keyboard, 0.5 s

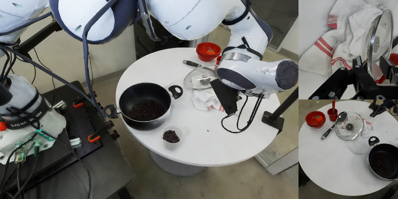R 313 496 510, -2 75 66, -43 -60 67, 36. Camera 634, -3 74 67, 100 4 0

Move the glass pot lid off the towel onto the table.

> d2 f12 w10 i1
